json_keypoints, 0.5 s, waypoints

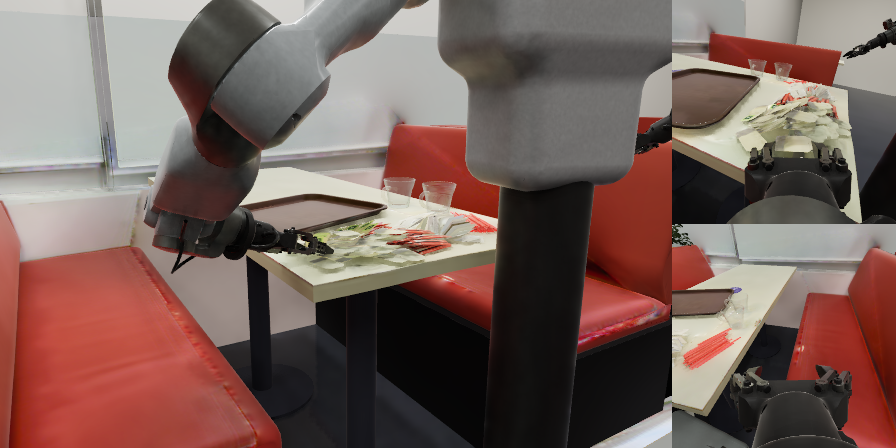R 300 -453 137, 76 30 -57, 38 -93 2, 89. L 248 272 22, 39 -84 -37, -87 -47 15, 61. Camera -617 567 288, 91 -35 -23, -36 -93 -1
{"right": {"points": [207.9, -488.8, 205.0, 278.9, -402.0, 135.7, 320.3, -503.2, 137.5]}, "left": {"points": [201.7, 373.0, 66.7, 213.1, 252.9, 28.3, 283.4, 290.4, 16.4]}}

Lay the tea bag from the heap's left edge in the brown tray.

{"left": {"points": [204.1, 377.4, 94.0, 217.3, 258.6, 55.8, 282.0, 292.2, 44.9]}}
